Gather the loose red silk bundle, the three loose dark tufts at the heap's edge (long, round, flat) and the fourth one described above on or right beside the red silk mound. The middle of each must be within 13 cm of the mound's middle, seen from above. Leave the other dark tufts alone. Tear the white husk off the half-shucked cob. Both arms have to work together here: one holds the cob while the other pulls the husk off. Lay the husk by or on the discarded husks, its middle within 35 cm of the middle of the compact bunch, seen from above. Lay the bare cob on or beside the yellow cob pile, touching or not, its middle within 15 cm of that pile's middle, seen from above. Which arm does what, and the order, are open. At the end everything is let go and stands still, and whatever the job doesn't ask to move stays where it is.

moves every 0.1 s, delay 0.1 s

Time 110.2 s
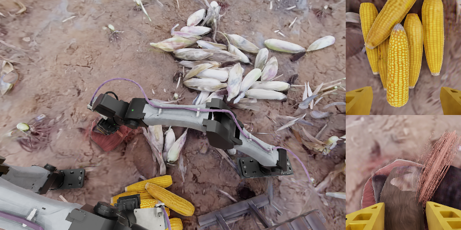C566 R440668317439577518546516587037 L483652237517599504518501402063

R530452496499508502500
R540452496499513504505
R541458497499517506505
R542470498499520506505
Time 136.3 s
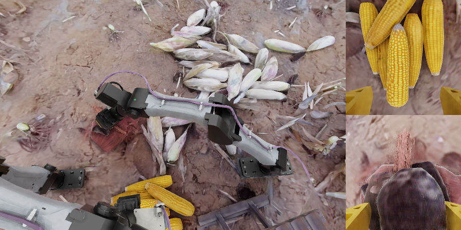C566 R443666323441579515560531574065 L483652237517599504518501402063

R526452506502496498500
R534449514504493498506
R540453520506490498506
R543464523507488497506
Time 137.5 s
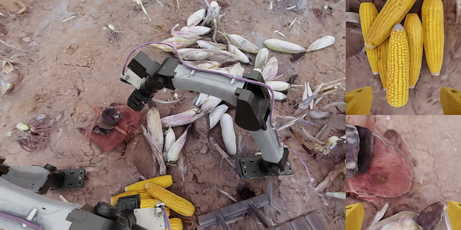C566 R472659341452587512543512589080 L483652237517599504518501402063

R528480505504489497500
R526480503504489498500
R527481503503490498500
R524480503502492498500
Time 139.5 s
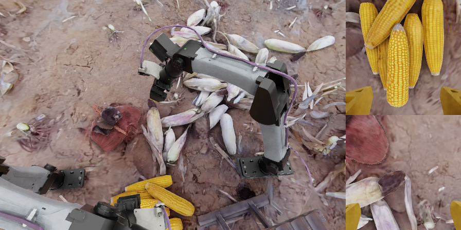C566 R489653348456589510524501597086 L483652237517599504518501402063

R501504499
R501506500
R500505500
R500504501
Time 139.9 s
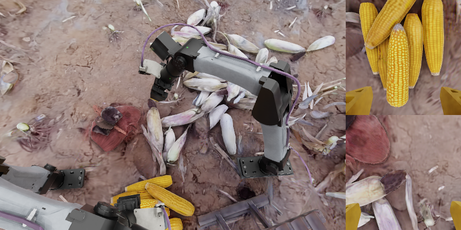C566 R490652348456589509524502597086 L483652237517599504518501402063

R500504501
R499503501
R499503501
R499503501
R499503501
R499503501
R499503501
R499503501
R499503501
R499503501
R499503501
R499503501
R499502501
R499502501
hold
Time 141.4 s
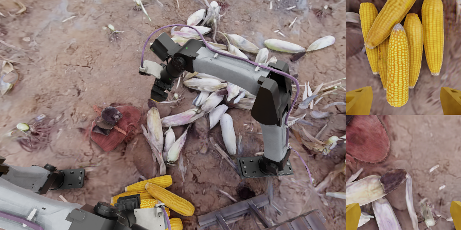C566 R490653348457590509524502597086 L483652237517599504518501402063

done
